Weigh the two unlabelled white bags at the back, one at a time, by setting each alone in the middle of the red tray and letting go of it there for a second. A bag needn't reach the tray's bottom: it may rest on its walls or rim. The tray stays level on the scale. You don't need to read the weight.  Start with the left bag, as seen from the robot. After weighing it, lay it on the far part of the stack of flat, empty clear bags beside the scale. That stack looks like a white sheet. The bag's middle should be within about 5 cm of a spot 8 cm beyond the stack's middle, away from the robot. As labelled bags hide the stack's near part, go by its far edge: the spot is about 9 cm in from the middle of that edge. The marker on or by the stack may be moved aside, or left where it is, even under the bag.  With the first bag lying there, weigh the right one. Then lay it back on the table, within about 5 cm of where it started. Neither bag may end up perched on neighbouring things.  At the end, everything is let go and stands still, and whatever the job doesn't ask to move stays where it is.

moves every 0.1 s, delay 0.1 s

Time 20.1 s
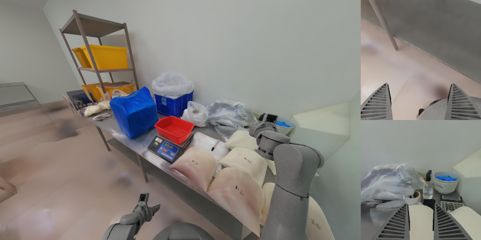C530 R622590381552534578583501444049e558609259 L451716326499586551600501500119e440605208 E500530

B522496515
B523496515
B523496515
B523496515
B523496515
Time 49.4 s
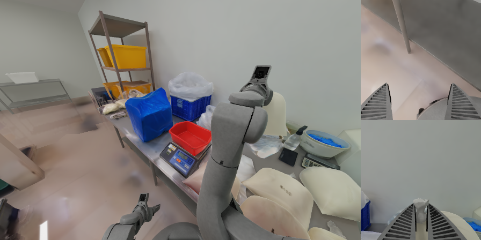C530 R592527373566503575575499434022e517588269 L448714326500586551600501499119e437602210 E500530

R498486497503499499490 B505522501
R498486497503499499490 B505522501
R499486496503500499490 B505522501
R500486495503500499490 B506522502
R500486495503500499490 B506522502
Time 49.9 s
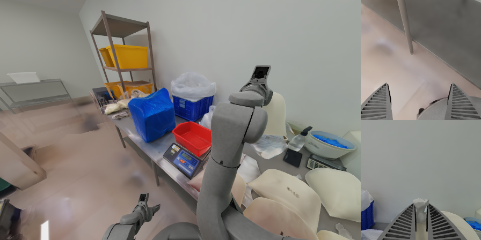C531 R591529371566503575575498434022e516590267 L447716325500586551600501498119e435604208 E500530

R498486496503500500490 B506522502
R499486496503500500490 B505522501
R498486497503499499490 B505523501
R498486497503499499490 B505523501
R500486495503500499490 B505523502
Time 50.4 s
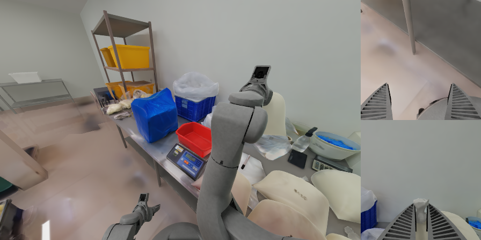C530 R596529376564503576576499436022e522590271 L453717328499586551600501500119e442604211 E500530

R500486495503500499490 B506523502
R500486495503500499490 B506522502
R499486496503500500490 B506522501
R499486496503500500490 B505522501
R499486496503500499490 B505522501
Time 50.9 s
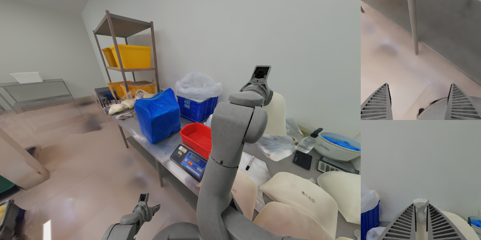C531 R592529373565503576576499435022e518590268 L448716326500586551600501499119e437604209 E500530

R499486496503500499490 B505522502
R499486496503500499490 B505522502
R499486496503500499490 B505522502
R498486497503499499490 B505522501
R498486497503499499490 B506523501
